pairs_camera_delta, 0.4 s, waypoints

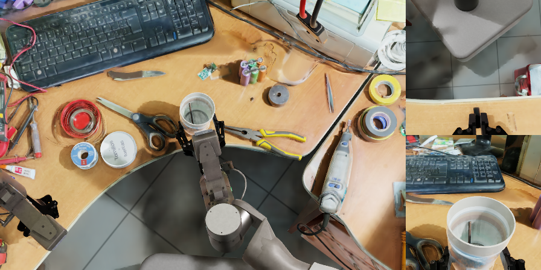R -10 -25 1273, -22 -78 59, 97 -23 6, 64. L -308 188 1225, 31 50 81, -63 74 -21, 6. Camera 1264, 0 -26 -97

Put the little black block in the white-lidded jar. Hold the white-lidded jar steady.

R: position x=+3 y=-3 z=-7 rotation rx=+0.0 ry=+0.1 rz=+0.0 grip=-41 | L: position x=+12 y=-60 z=-8 rotation rx=+0.8 ry=-2.5 rz=-7.6 grip=-6
